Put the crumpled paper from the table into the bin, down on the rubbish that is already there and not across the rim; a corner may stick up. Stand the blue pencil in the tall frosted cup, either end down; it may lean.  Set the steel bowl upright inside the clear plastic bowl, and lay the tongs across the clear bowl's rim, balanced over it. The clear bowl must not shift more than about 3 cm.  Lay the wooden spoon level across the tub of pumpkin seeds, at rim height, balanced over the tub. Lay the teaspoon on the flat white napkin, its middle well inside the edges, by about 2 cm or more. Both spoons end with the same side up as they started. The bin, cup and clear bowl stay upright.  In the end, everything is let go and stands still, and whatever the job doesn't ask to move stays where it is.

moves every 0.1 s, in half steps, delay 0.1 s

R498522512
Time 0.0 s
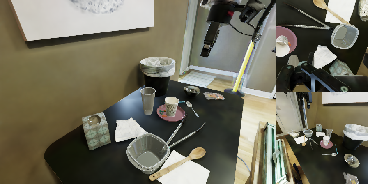C528 R560534375475596487452476416088e665458303

R496544524502498498500
R512574558507496497500
R525594591509492495500
R543604620511490492500
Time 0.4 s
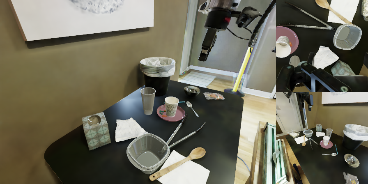C528 R560540379475596488452477415088e663457306

R555604636511488492500
R559600644514488490491
R559596646514486488491
R559592648514486488488
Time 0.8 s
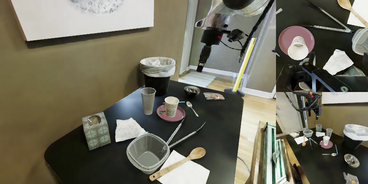C528 R568555396479597492456483412082e654453314

R556588654514484486494
R555588658514484486490
R557590660517484484494
R557592660515484484490
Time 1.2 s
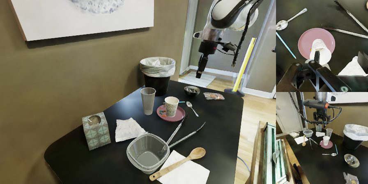C528 R577569416484599497461491408069e642451326

R555594658515484484494
R553596658513484484490
R551598657513484484494
R551602657512484486489
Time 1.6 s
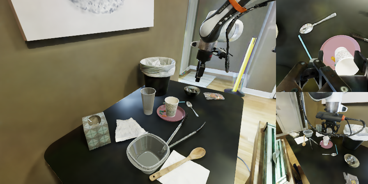C528 R586583437491600503468500405057e627454341

R551604657512486486494
R549608657512486488490
R546610654512486488494
R540608641510488489491
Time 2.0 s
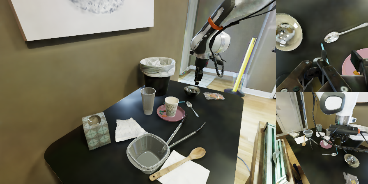C528 R595597456498600509474508404046e613463357

R535604631509488491500
R524586599507490495500
R516570571507492497500
R503542547504496501500
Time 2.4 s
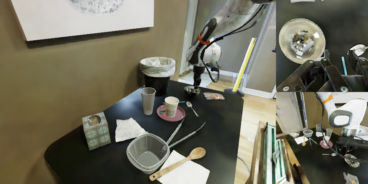C528 R601612471503599512480512403040e607475371

R495518532
R492502525
R493494521503498505500
R493494517
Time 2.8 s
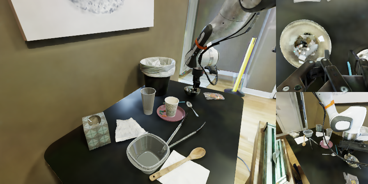C528 R602617474505599512481513403040e605480375

R496496516
R498498512
R499500508
R499500504
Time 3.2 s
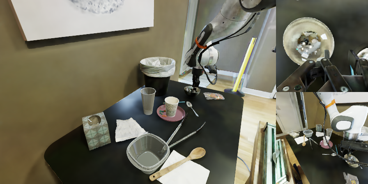C528 R602616476503599513481513403040e606480375

hold
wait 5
R501518508
R502536516
R503558521
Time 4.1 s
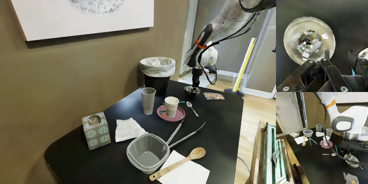C528 R601617476502599513481514403040e606481376

R505572521
R506570517
R506562515
R504544511
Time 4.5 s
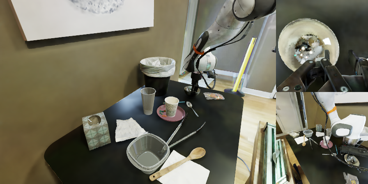C528 R602625478503599513481513403040e605486380

R501530510
R499514504
R500504500
hold
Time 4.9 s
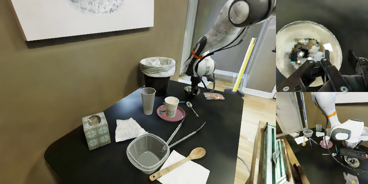C528 R603631479503599513481513403040e605490383

hold
R500496498500500500461
R500496498500500500461
R500496498500500500465
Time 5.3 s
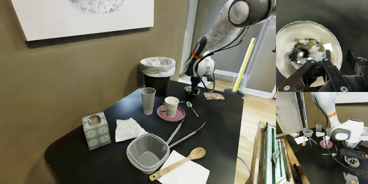C528 R603632479503599513481514403031e605491383

R500496498500500500475
R500498498500500500485
R500498498500500500495
R499500494
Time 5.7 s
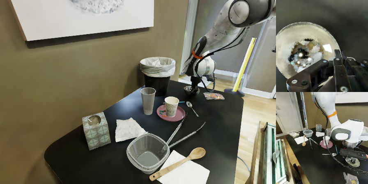C528 R603631479503599514481514403004e605491383

R499500494
R499500494
R499500494
R499500494
R499500494
R499500494
R499500494
R499500494
R499500494
R499500494
R501500496
hold
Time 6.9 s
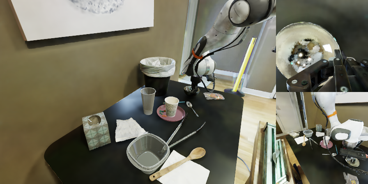C528 R603631479503599514481514403004e605490383

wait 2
R503476492
R504450484
R490414460
R476382442500498500497
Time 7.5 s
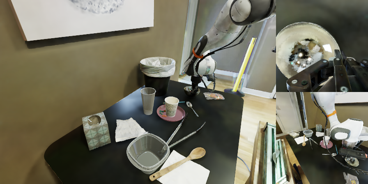C528 R602630477503599513481514403004e605488381

R458370415
R445374395
R439390378
R436404371500502500497
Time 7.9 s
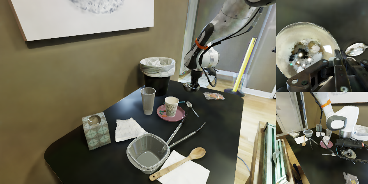C528 R595615466503599513484514402004e605475370

R437418369
R435426369
R432432371502502502497
R430436374
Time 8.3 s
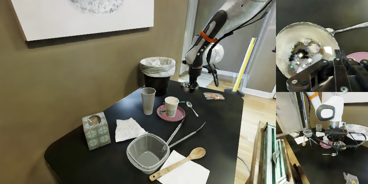C528 R584605446504599512486513402004e607464355

R428440376
R427444378503504505497
R425448380503504505497
R425452380
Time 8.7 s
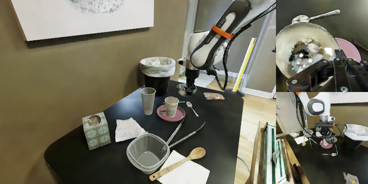C528 R571600425503599513488513402004e614457343

R423456381501504504497
R418460383
R414464386502504502497
R412468388
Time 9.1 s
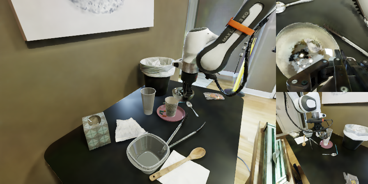C528 R559596404502599513489513402004e620454336

R407474391502504502497
R405478393
R402484396502504500497
R400488396
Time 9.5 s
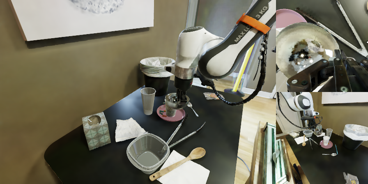C528 R545595384501599513490513401004e620453332

R396492398502504500497
R390496399
R386506400
R382516399502506498497
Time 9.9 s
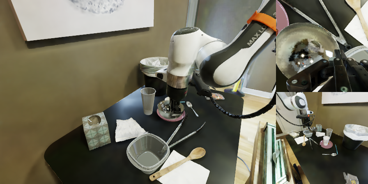C528 R533594364500599513492513401004e617453328

R378526399502506498497
R374532398500506498497
R379540405500506498497
R382546412500506498497
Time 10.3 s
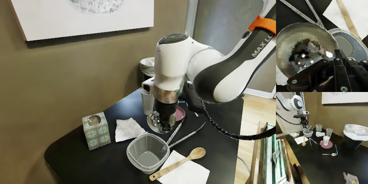C528 R519597346500599513494513401004e607456325

R406548435500508498497
R428548457500508498497
R448534482502508498497
R458518498502508498497
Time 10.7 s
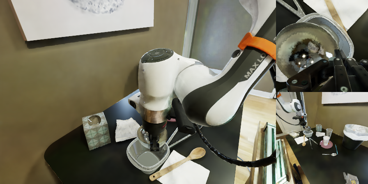C528 R510603335500599513495513401004e597460322

R463506507502508500497
R466500509502508502497
R471498508502508502497
R473498508502508500497
